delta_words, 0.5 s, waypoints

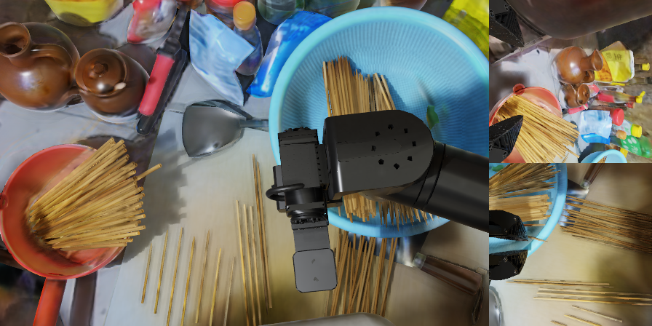R 97 964 189, 14 99 7, -99 14 -9, 12. L -405 883 161, 38 60 70, 88 -1 -47, 92. Camera 1093, 0 97 24, 100 0 0

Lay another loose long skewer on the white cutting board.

R right 36 up 9 away 13 tipnear 9 cw 1 tipright 3 open 1
